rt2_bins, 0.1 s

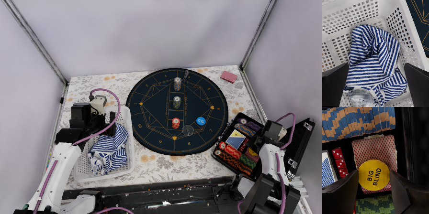R 179 -447 47, 32 -41 -85, -80 -60 -2, 49. L 306 245 185, 67 -22 -71, -28 -96 3, 88. Camera -101 15 930, 54 -3 -84, -9 -100 -2

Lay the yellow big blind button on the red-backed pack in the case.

0 129 128 128 127 127 129 149 128 128 128 128 128 128 0
